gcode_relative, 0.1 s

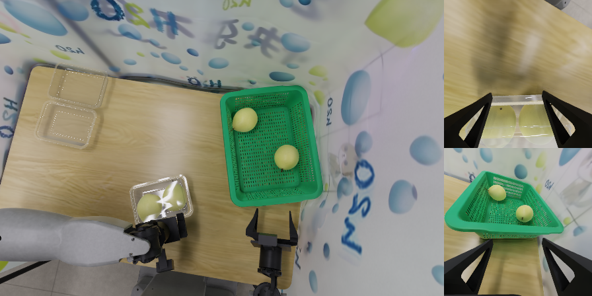R 364 -252 107, 93 -2 -36, 10 -95 29, 89. L 271 54 47, 0 0 -100, -36 93 0, 90. Camera 428 -91 842, 14 2 -99, 15 -99 0

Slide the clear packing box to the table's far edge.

T2 G91 G1 X14.8 Y4.7 Z0.9 A-0.3 B0.2 C-0.3 S90.0
